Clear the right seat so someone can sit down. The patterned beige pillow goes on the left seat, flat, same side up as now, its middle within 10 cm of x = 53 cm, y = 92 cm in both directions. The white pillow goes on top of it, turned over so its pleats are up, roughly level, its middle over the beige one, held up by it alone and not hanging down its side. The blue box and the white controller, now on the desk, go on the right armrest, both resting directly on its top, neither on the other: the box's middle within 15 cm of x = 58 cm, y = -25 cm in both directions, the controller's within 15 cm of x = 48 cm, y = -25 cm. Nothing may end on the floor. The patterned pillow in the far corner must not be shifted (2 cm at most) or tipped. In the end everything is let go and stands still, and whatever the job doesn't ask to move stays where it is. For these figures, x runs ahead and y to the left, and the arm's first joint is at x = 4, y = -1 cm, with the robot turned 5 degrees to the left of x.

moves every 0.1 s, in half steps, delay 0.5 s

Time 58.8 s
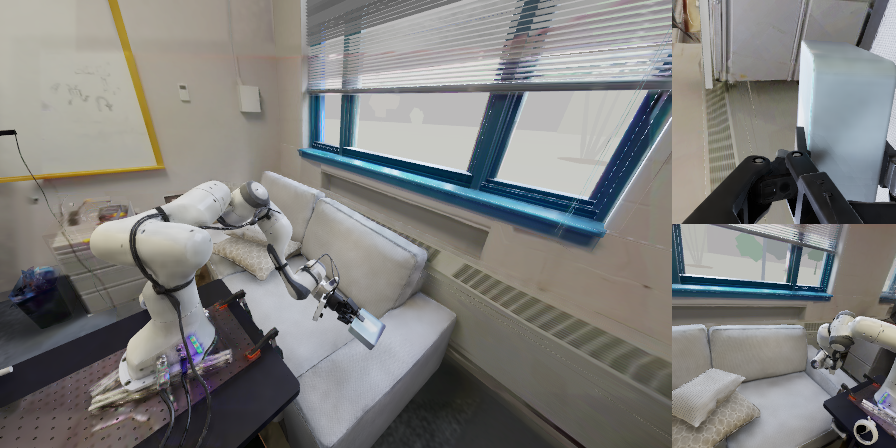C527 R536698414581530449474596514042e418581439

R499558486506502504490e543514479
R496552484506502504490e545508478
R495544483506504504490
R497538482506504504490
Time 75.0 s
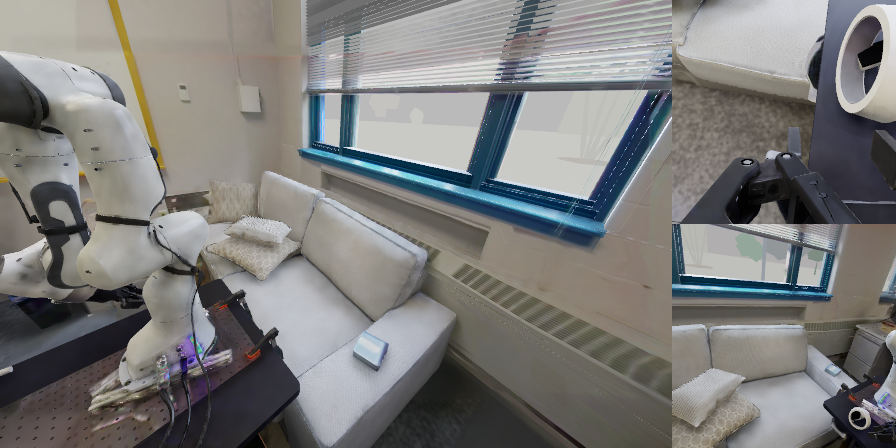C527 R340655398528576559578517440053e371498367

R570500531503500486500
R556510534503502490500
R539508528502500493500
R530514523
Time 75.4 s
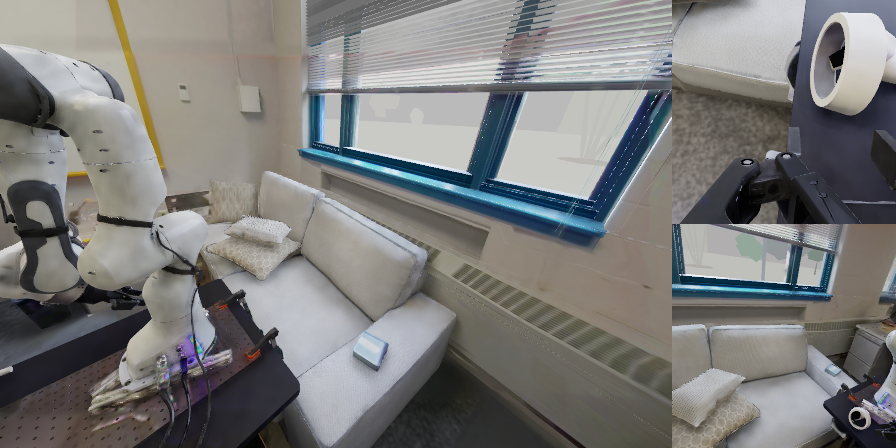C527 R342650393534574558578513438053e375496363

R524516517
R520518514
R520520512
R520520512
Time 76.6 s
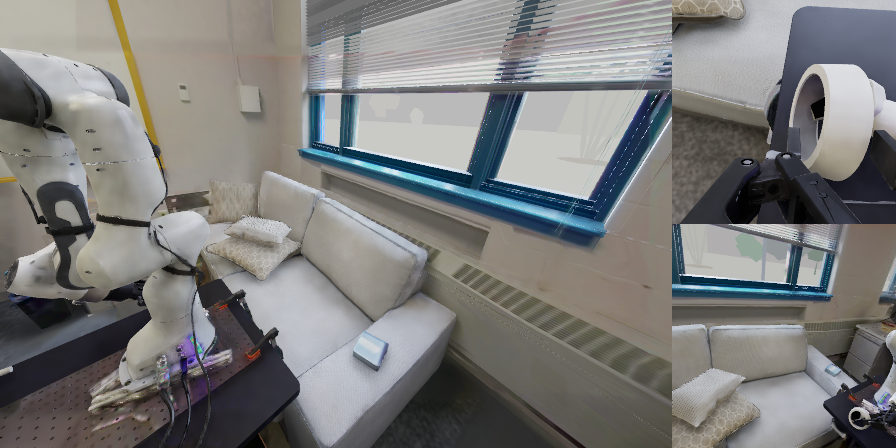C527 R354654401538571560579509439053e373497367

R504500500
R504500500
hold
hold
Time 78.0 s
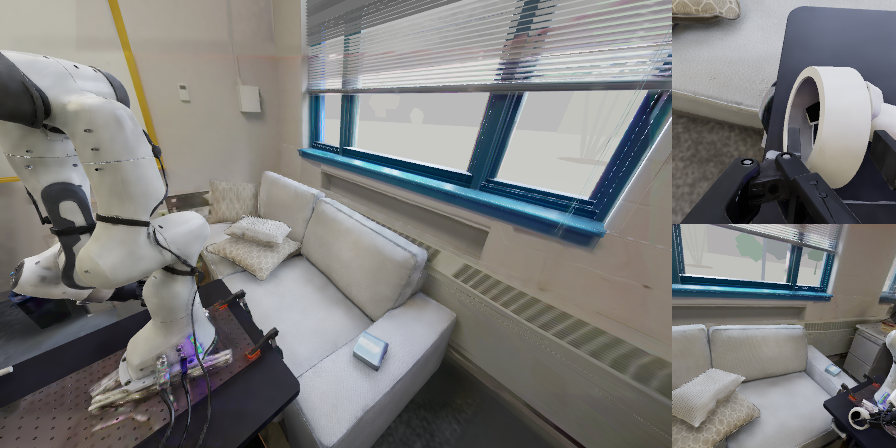C527 R356655402539571559578508438053e372497368

R502500499502500499471
R500500500502502499472
R498498501502502499472
hold
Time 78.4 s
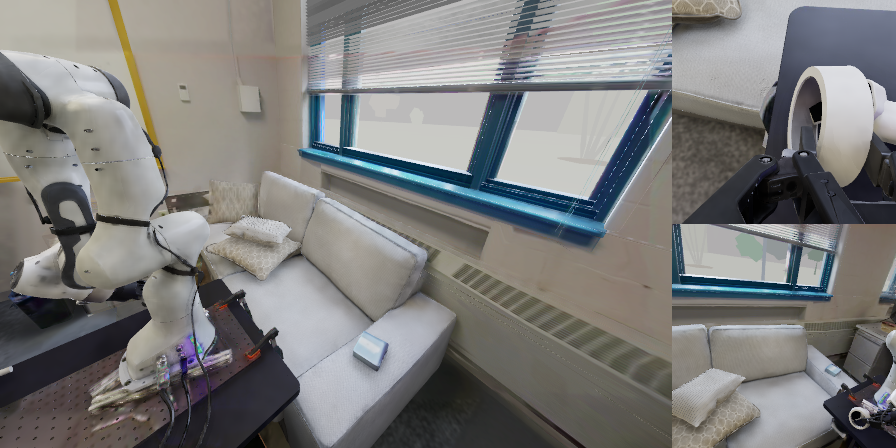C527 R355655402539571559578509439032e372497368

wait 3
R495472504
R491446505
R487418511
R484398515
R485388517502492499490
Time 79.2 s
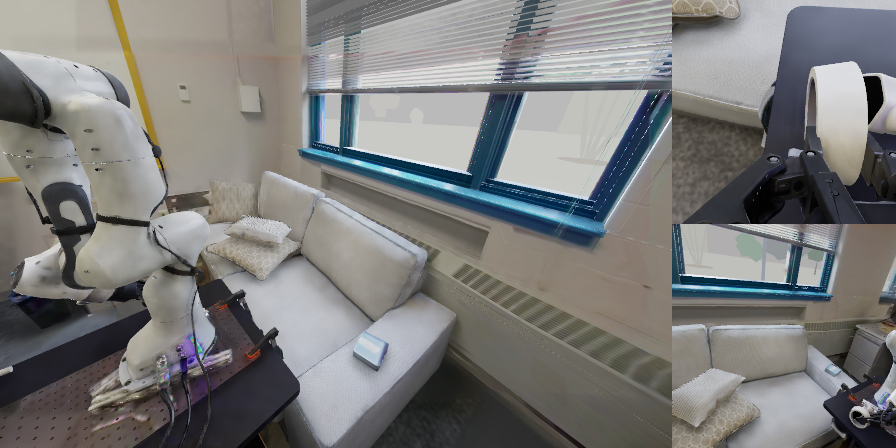C527 R356655402539571559578509438029e372497368

R491386514503492501490
R499414509502492499490
R506442504502492499490
R510468498501494497490
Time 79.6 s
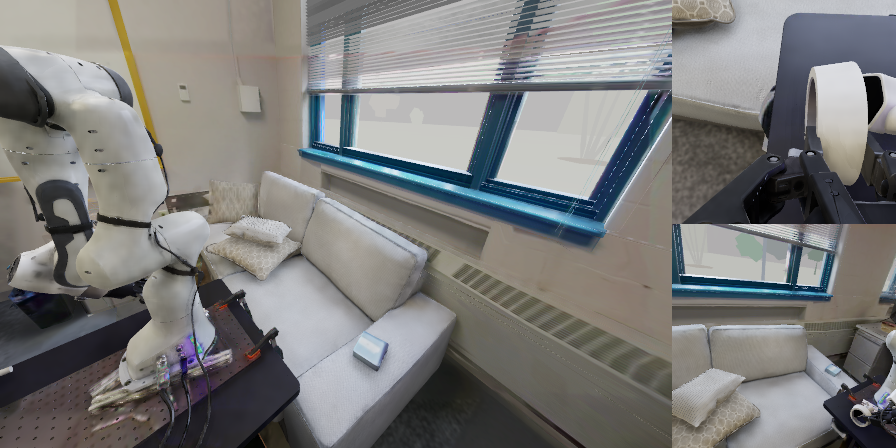C527 R355651402541571557576508436029e377496366

R512484498501494497490
R511490496
R507490497
R505490496
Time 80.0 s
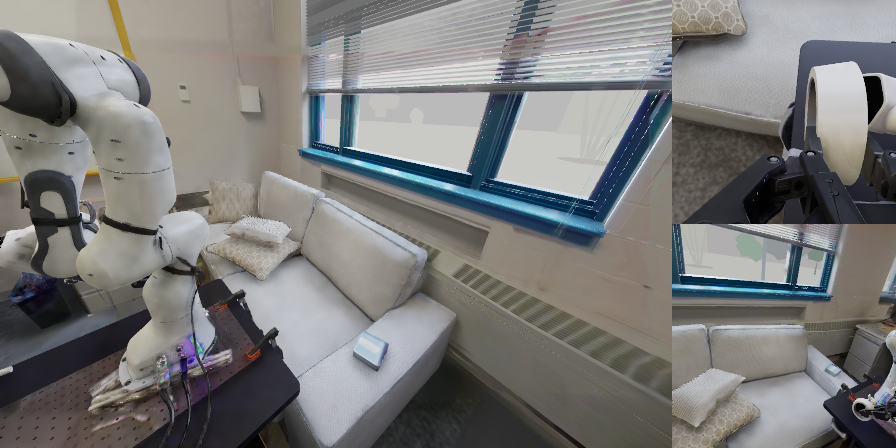C527 R351638404540571558577509436029e392493359

R502490499
R500492500
hold
hold
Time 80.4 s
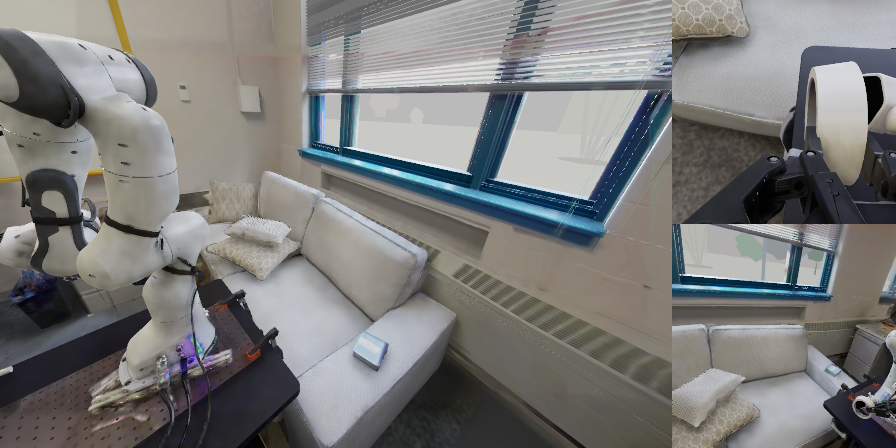C527 R352636404539571559577509437029e396493357

hold
hold
hold
R519490516500518500490
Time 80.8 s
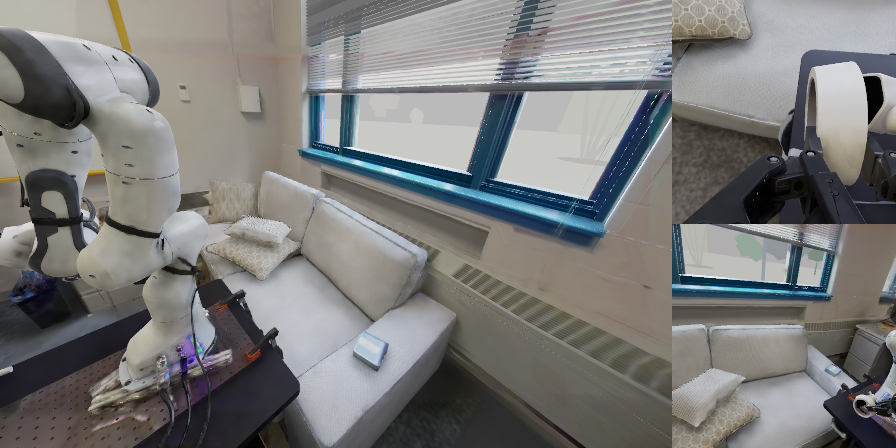C527 R353635404539570560579509439029e398493356

R538478532500534500490
R553468548501548502490
R557460559501556504490
R561460562501558504490
R563462561501558504490
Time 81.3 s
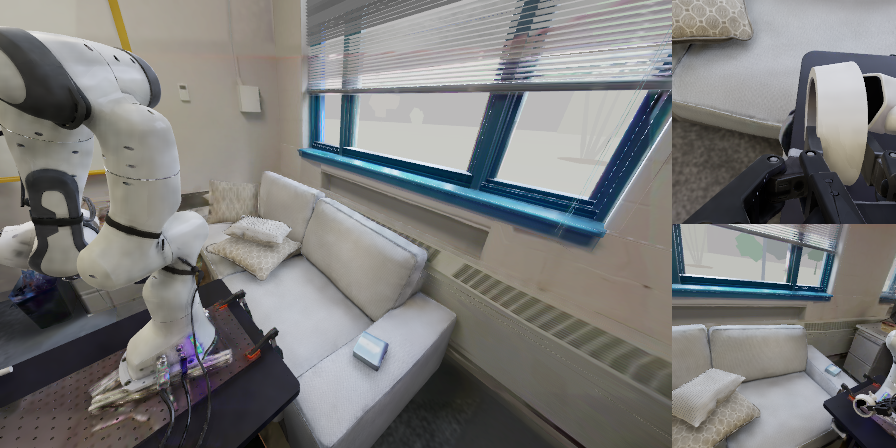C527 R353634404539570560578509438029e400493356

R566466560501558504490
R570468559501558502490
R574470557503558501490
R576474556503560501490
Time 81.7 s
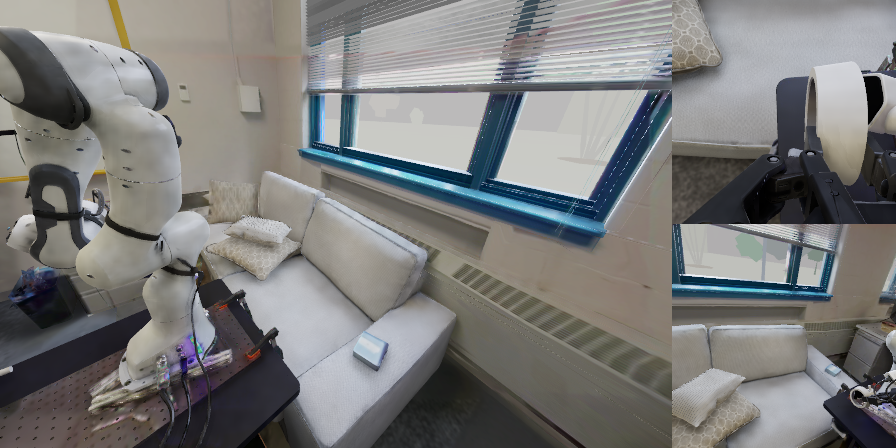C527 R361631409551569551563510423029e402493356

R577478556505560502490
R581480554505560502490
R582484552506560500490
R586488550506560500490
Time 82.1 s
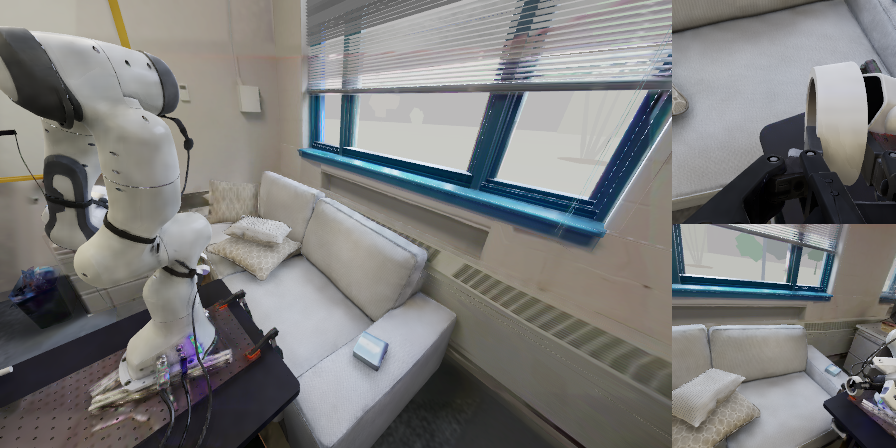C527 R372626417563569535539511409029e405493356

R588494549507560497490
R590498549507560497490
R594502547507560495490
R595506547506560493490
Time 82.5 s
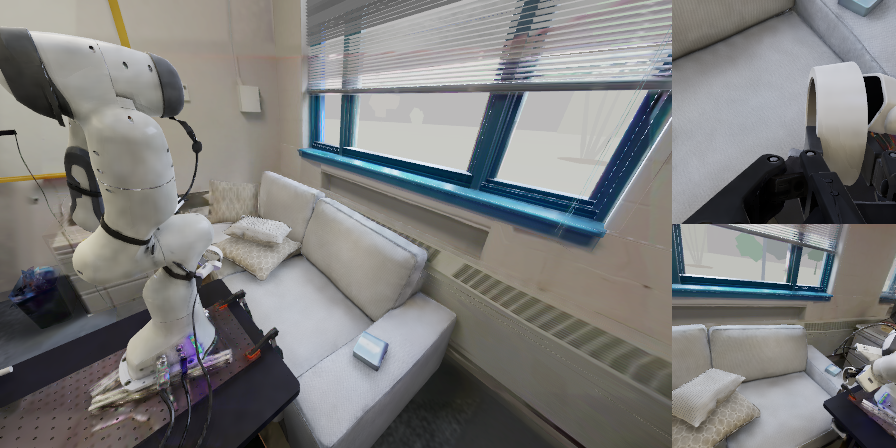C527 R384622423569570517513511401029e406493357

R598510543506558493490
R600512542505558492490
R601516538505556492490
R602520535505556492490
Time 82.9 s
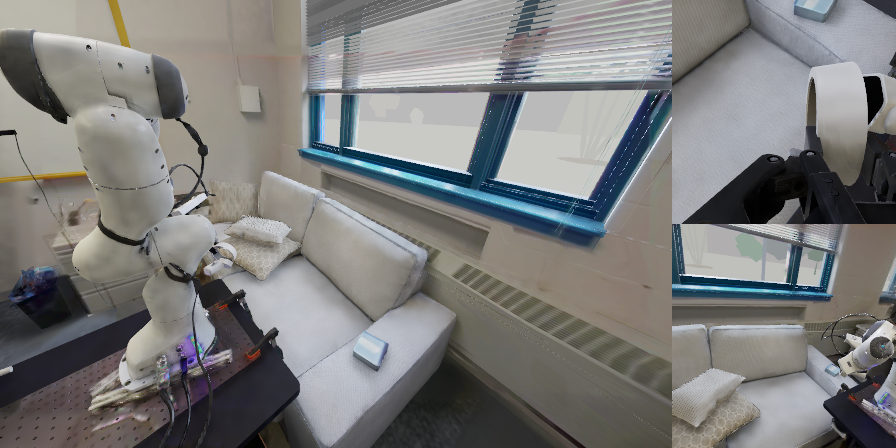C527 R396621427571571499486512402029e406493359

R602524531505556490490
R603528528505556492490
R605534526505554492490
R605540526505554492490
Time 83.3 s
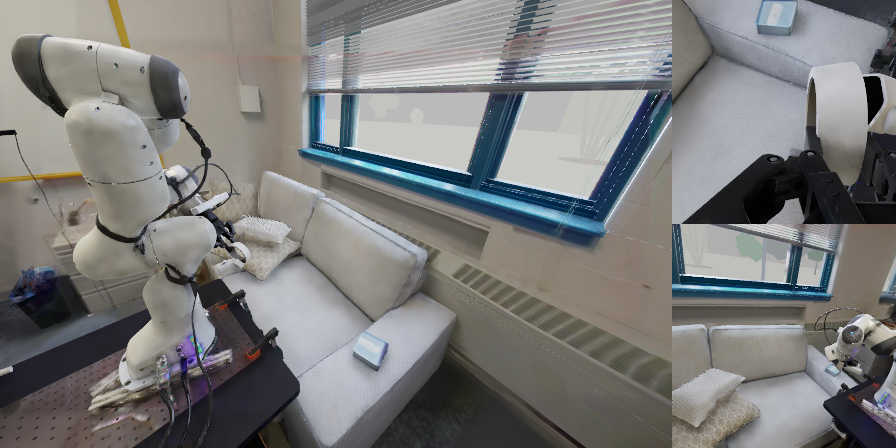C527 R410621431568571481461513409029e404493364

R605546521505552492490
R606550519505550492490
R606554514505550490490
R607556510505548490490
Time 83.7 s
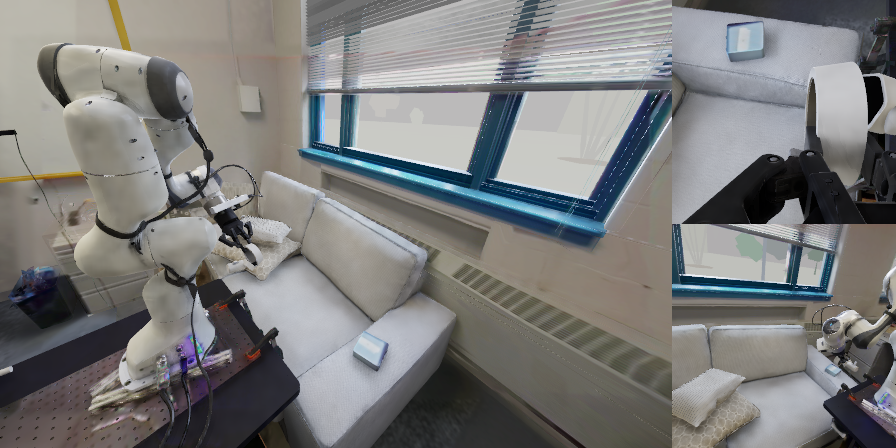C527 R421623432563570466442514420029e402493370

R607558505504548488490
R608558501504546488490
R608560497504544488490
R609562492504542488490
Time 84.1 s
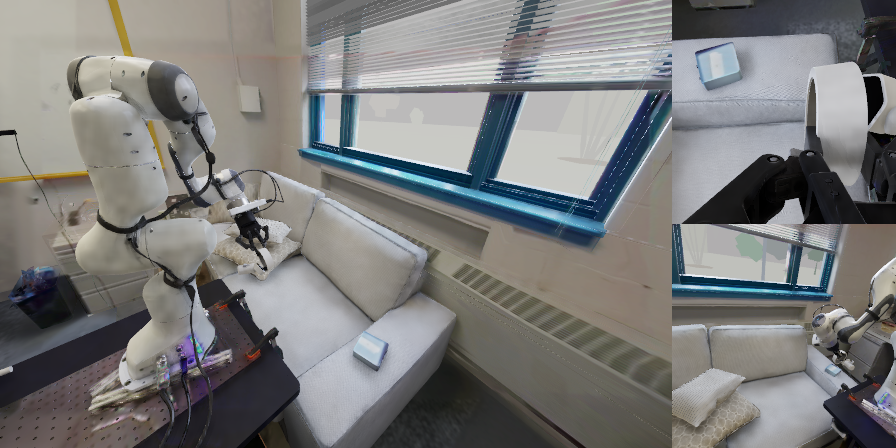C527 R435627432551570450422514438029e401495380

R609564488502540489490
R607566484502540489490
R608568479500538489490
R609568477500536489490
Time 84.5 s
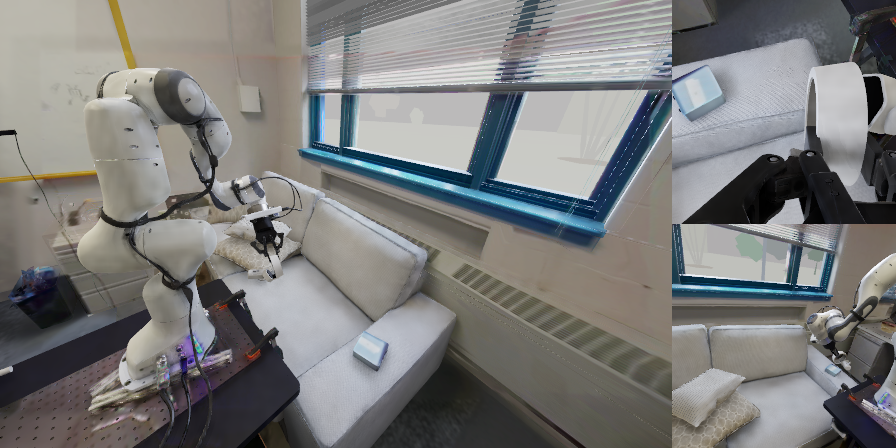C527 R447634430540570440411514458029e400499391

R609570472500534489490
R609570471498532490490
R609570466498530490490
R608572462498530490490
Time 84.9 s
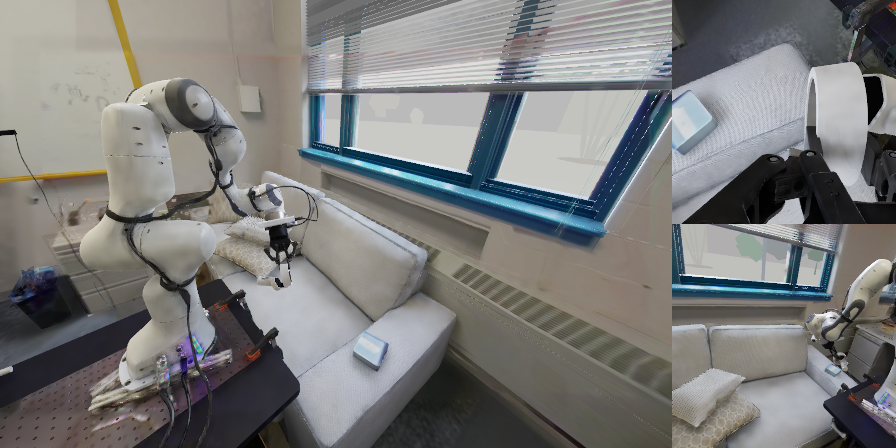C527 R457641426527570434404516477029e402503401

R606572459498528490490
R605574457498528490490
R604574453496528491490
R601576452496526491490
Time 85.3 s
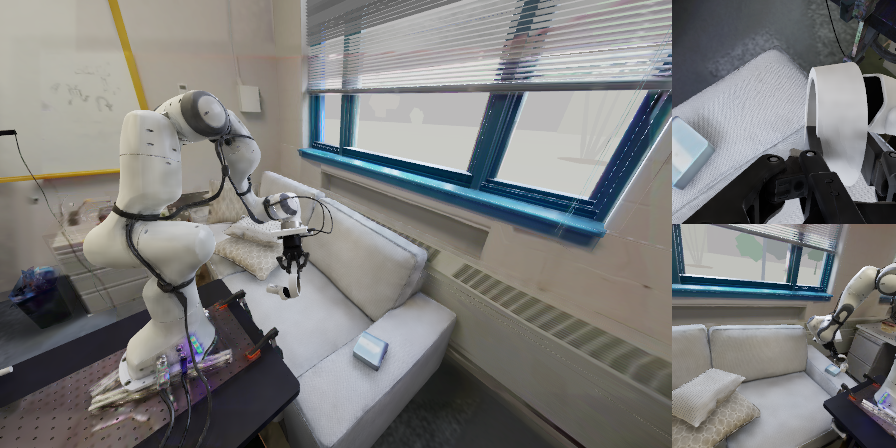C527 R467649421516570430402517495029e405510410

R601578450496526491490
R598580449496524491490
R597580447497524493490
R597580445497522493490
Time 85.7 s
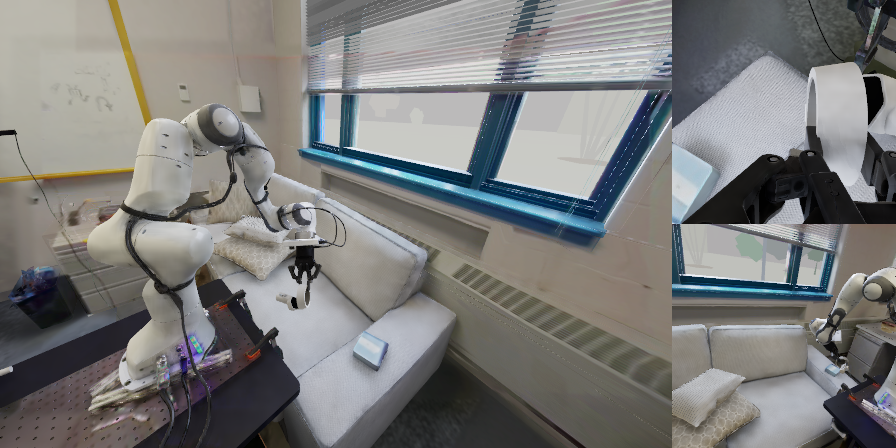C527 R477657415506570429402518510029e412518418

R597582445497522493490
R596584443497522493490
R593586442497522493490
R592586438495520493490
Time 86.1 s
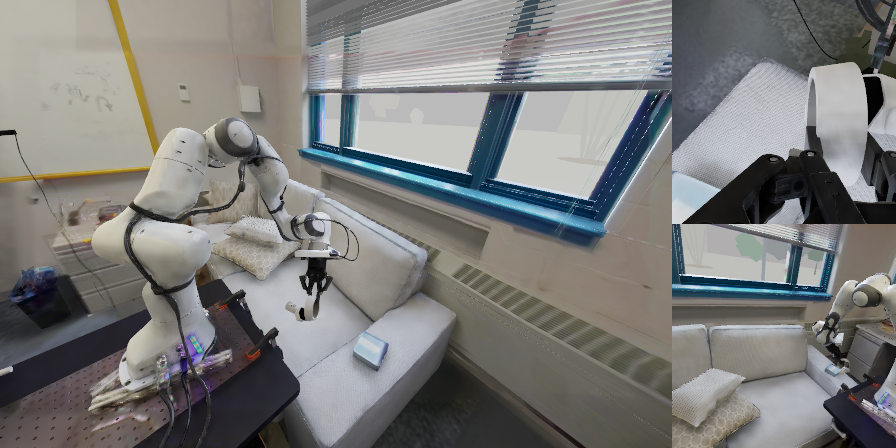C527 R486665409497569428405519523029e420527423

R589588437495520493490
R589588435495520493490
R584590435496518495490
R582592434494518496490
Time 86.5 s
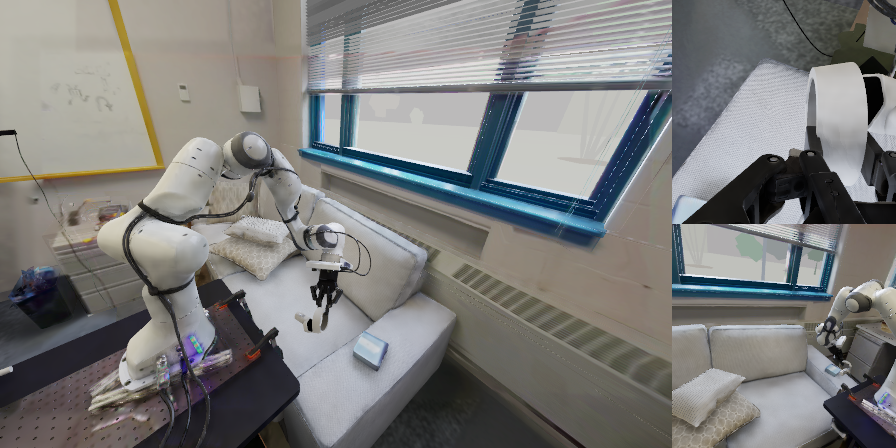C527 R494673403489569429408520533029e428535425

R578594435494516496490
R573596435493516498490
R566598438493516498490
R561602437493514498490
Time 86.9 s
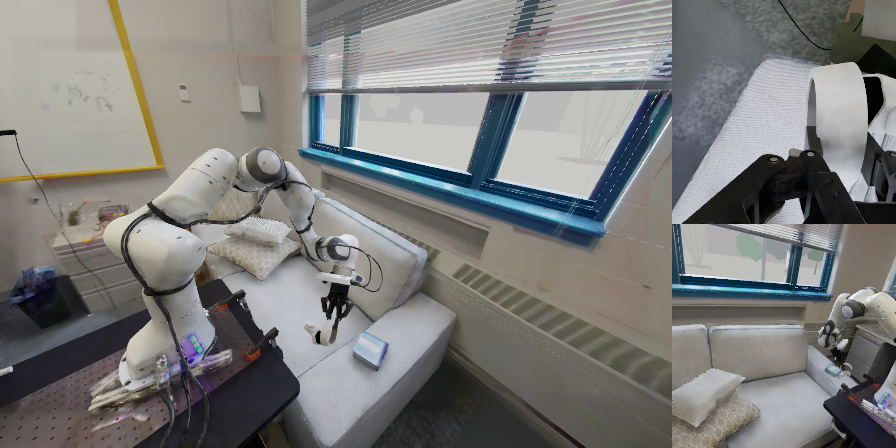C527 R505683396482570431413521544029e439546425

R549580449493510498490
R541578452491508499490
R535574456491508499490
R532572460493506498490
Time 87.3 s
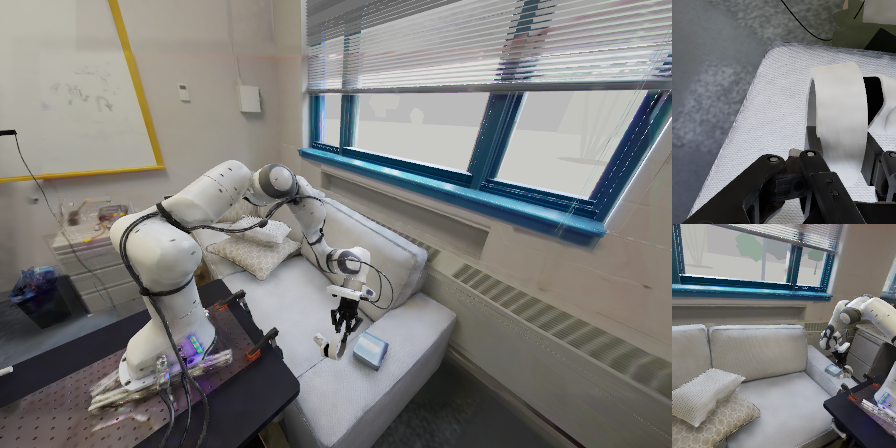C527 R513694390477571433417522551029e448557422

R526560462493506498490
R522558462493506498490
R520552462493506498490
R518550463492506497490
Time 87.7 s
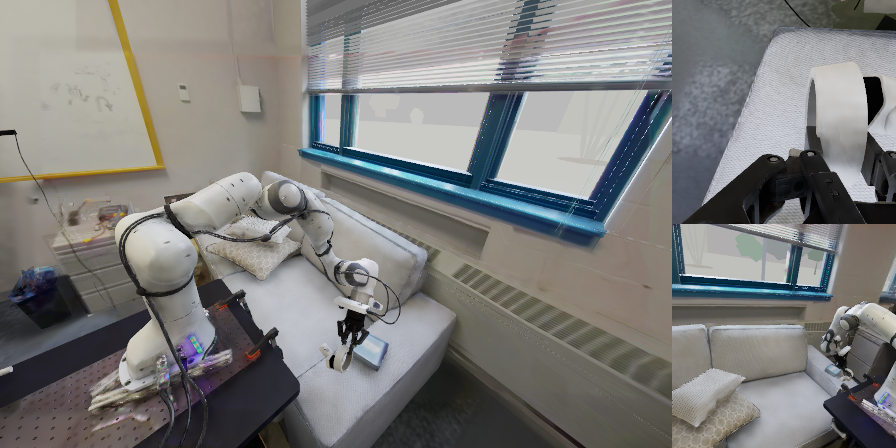C527 R518703386474570434419522555029e455568419

R515548462492506497490
R513546463492506497490
R511544461492506497490
R511542461492506497490
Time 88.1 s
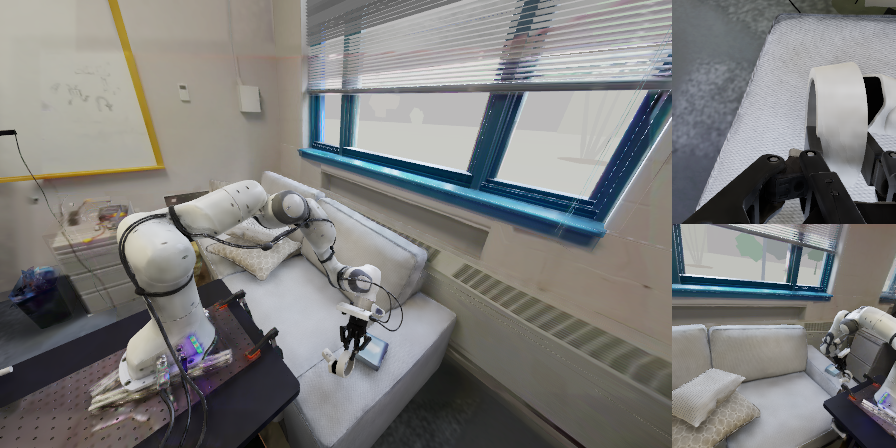C527 R521710385473570434420521555029e457575417

R509542462492506497490
R510536464492506497490
R508530465492506497490e518534474
R506526466492506497490
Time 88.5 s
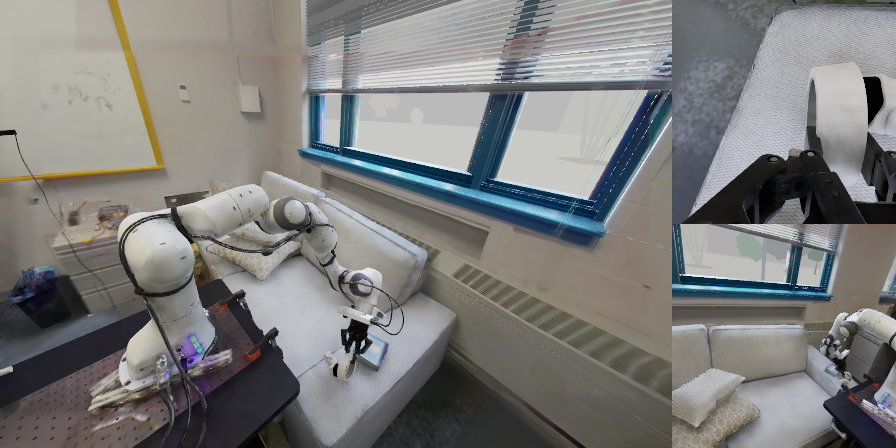C527 R522713385473570434420521556029e458578416

R505522464492504497490
R508518460490504497490
R508518460490502497490
R508516465490502497490
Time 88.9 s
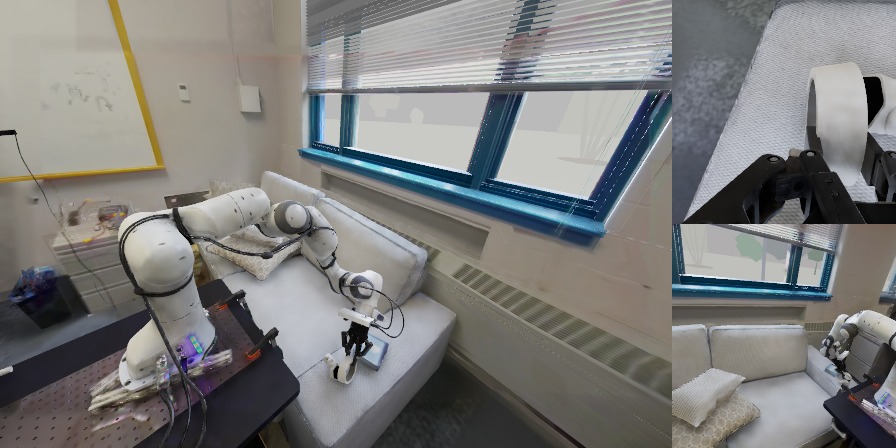C527 R522716384473570434420521556029e459581415

R506514476495500498490
R504508488
R502506499
R499506503
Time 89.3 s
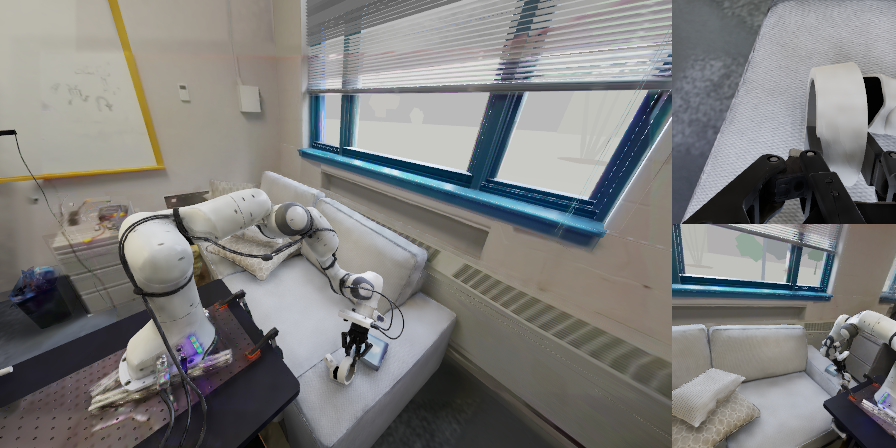C527 R522717384472570435421522557029e460582413

R499506503
R499506503
R499506503
R499506503
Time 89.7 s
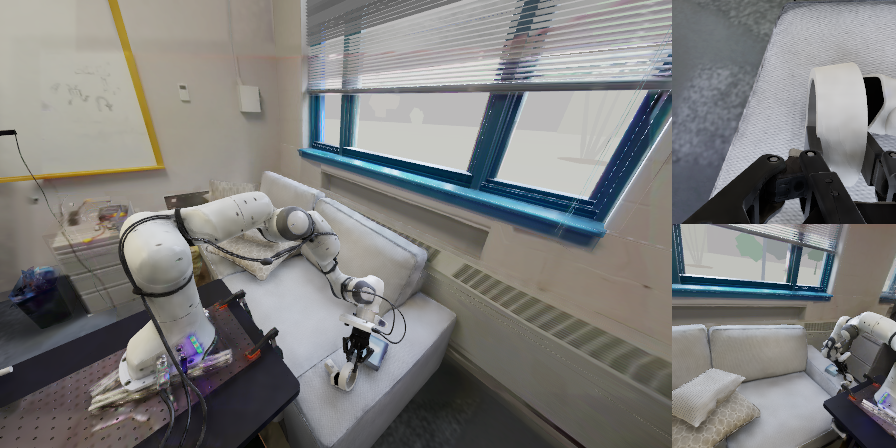C527 R523718380472568433421524557029e461584412

R499506503
R499506503
R499506503
R499506503
R499506503500500500528
R499506503500500500528
R499506503500500500528
R500502500500500500521
R506492498499500498512
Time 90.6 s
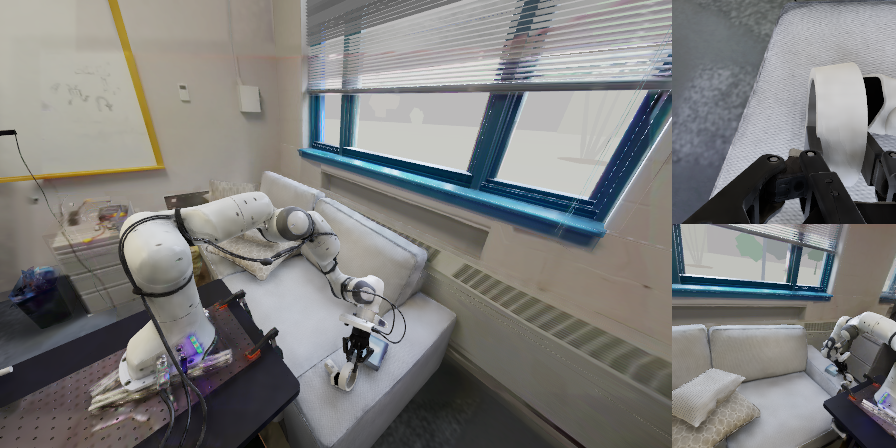C527 R523718380472568432421524557029e461585412

R508484499
R508484499
R506484498
R501486497
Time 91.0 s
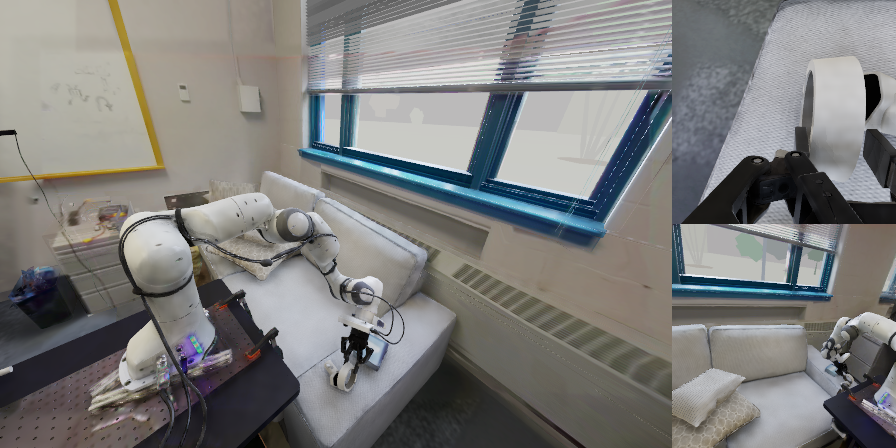C527 R522720380472568432421524556048e461586412

R497488499
R494492500
R491494499
R489496498
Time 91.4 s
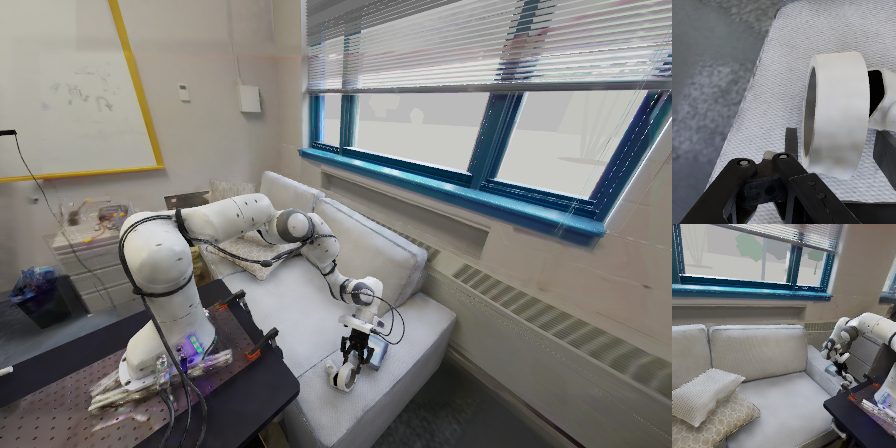C527 R523721380473568432421525556056e461586411

R497472514
R507450534
R514426546
R516410552
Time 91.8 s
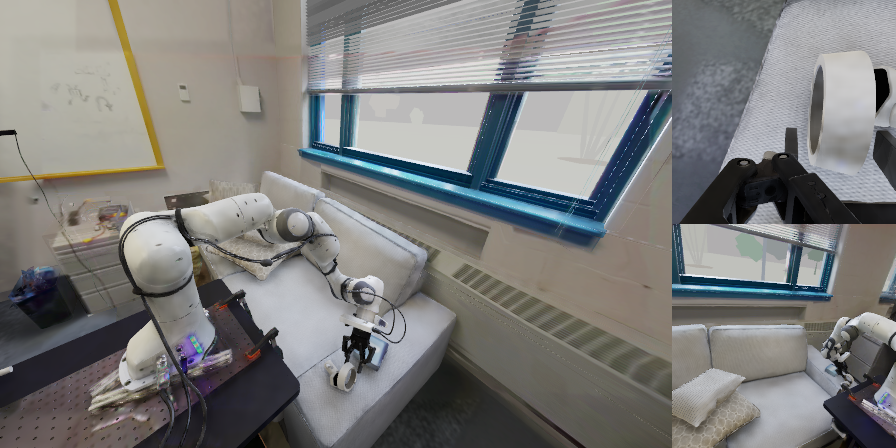C527 R524719380474569432421525556056e461586412

R514402548
R512402541
R509402533
R507402529
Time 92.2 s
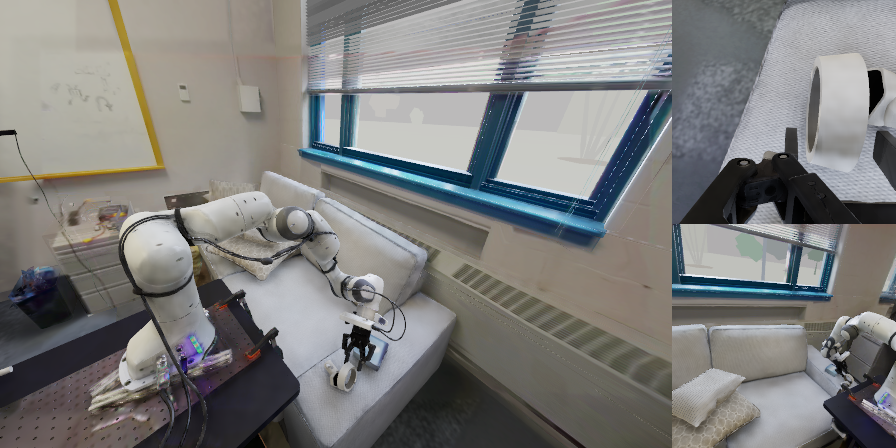C527 R525717382474569432421525556056e460583412

R504430516
R500456504
R498480494498498505500
R498494488498496505500
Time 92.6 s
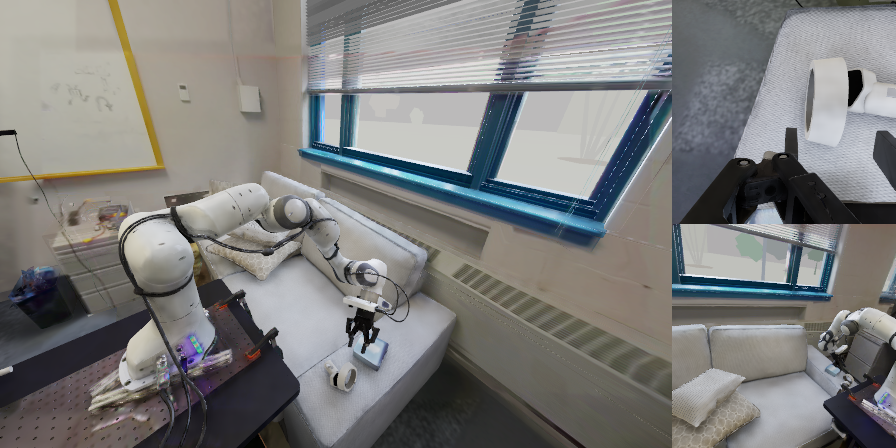C527 R528703391474569433422526557056e459576415

R500498489498496505500
R501498491498496505500
R504496494
R505498496
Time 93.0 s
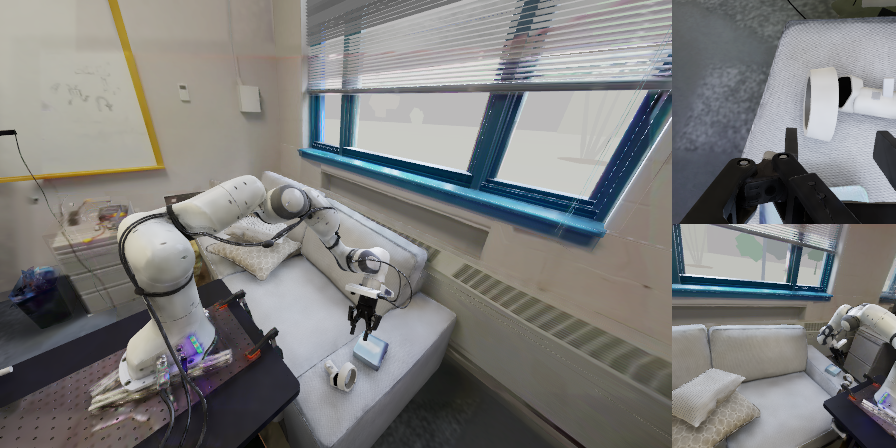C527 R529693395473570434423526558056e458569416

R506500498
R506500500
R505502502
R505502502
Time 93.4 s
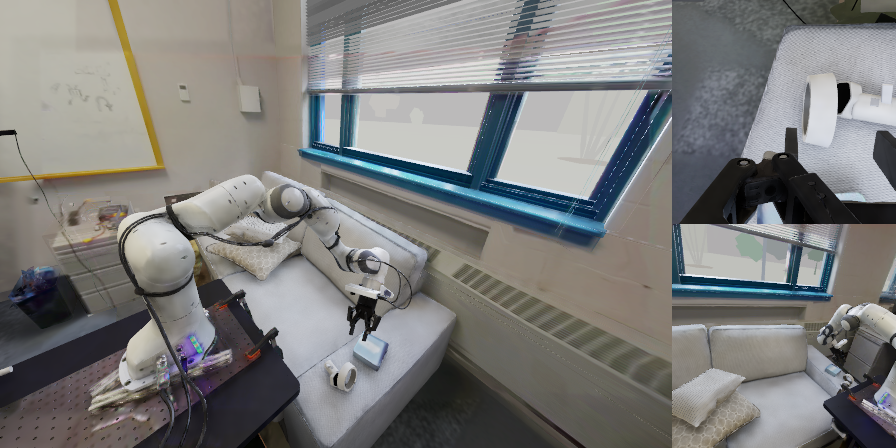C527 R528693394472569433422524558056e458569416

R505502502
R504502500
R503504501
R503504501
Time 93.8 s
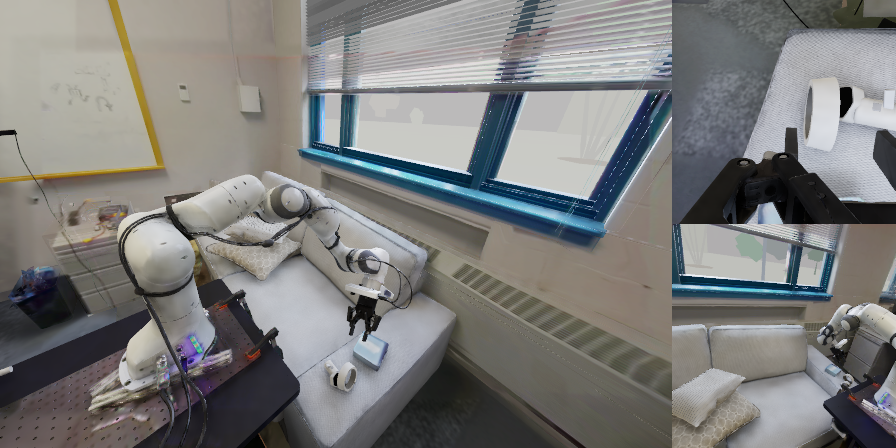C527 R528692393472568432421524556056e458569416

R501506502
R499506503
R498504501
hold
hold
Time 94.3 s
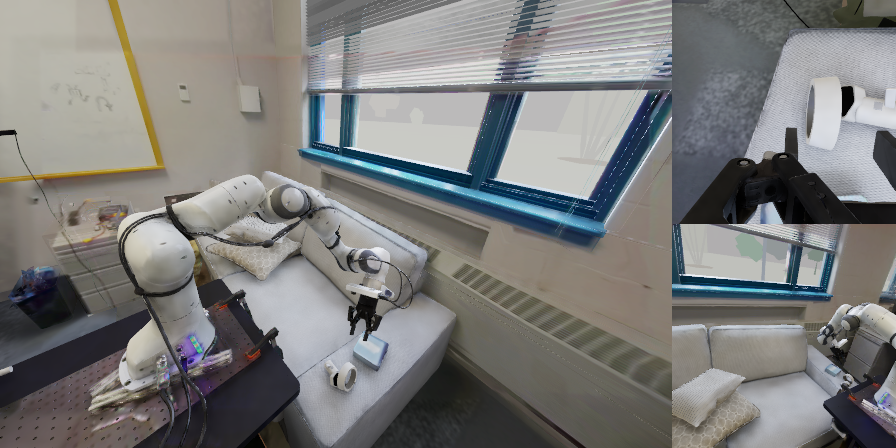C527 R529692393472568432421524557056e458569416

hold
hold
hold
hold
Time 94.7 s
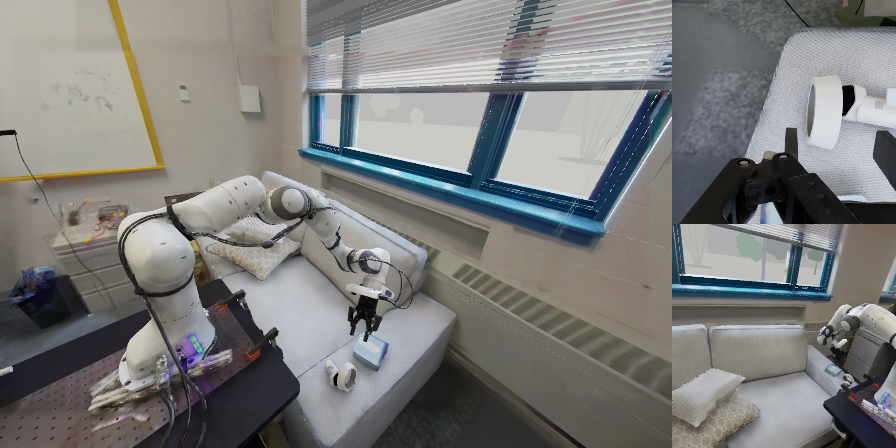C527 R529693393472568432421524556056e458570416

hold
hold
hold
hold
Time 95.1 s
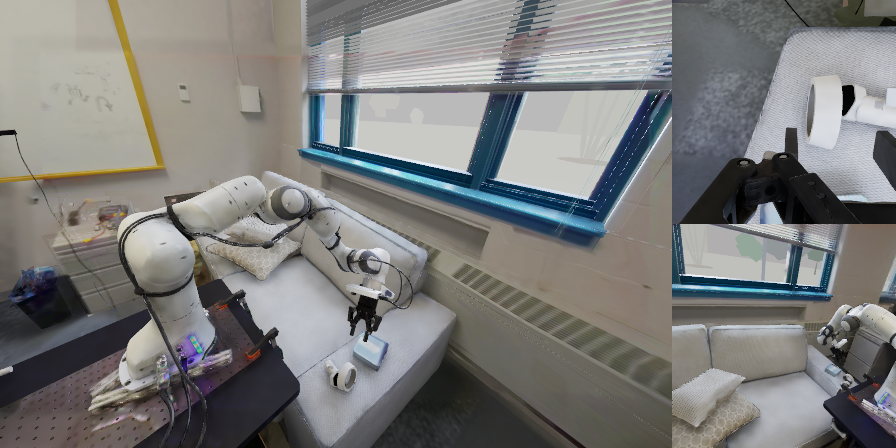C527 R529693393472568432421524556056e458570416

hold
hold
hold
hold
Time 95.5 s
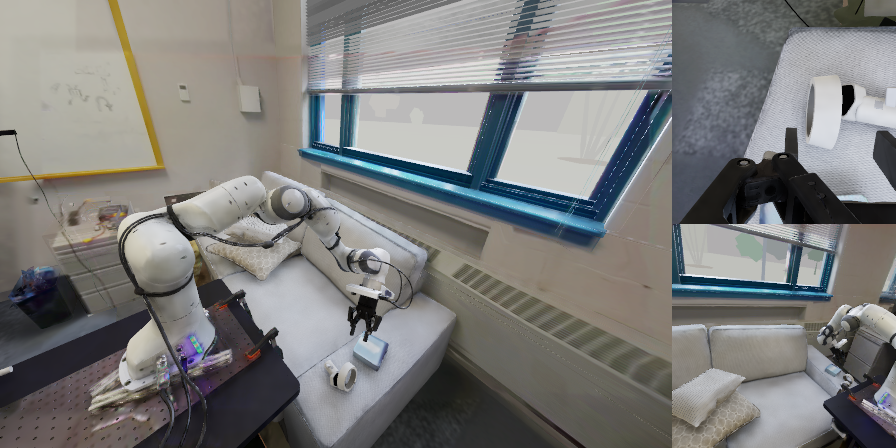C527 R529693393472568432421524556056e458570416

done
